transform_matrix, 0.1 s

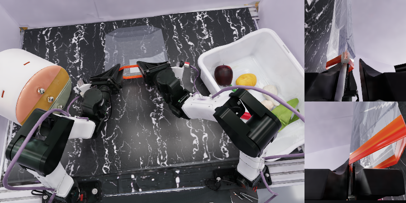R 437 20 120, 92 32 -24, -25 -1 -97, 2. L 424 116 113, 97 -22 -14, 20 29 94, 27. Camera 17 10 825, 35 -2 -94, -9 -100 -1
right matrix: 0.310 -0.255 0.916 0.437 -0.948 -0.009 0.318 0.020 -0.072 -0.967 -0.244 0.120; gripper: 0.002
left matrix: 0.162 0.200 0.966 0.424 0.934 0.285 -0.216 0.116 -0.319 0.937 -0.140 0.113; gripper: 0.027

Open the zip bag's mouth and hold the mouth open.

right matrix: 0.308 -0.256 0.916 0.437 -0.949 -0.009 0.316 0.021 -0.073 -0.967 -0.246 0.120; gripper: 0.000
left matrix: 0.174 0.200 0.964 0.424 0.931 0.287 -0.227 0.114 -0.322 0.937 -0.136 0.114; gripper: 0.026
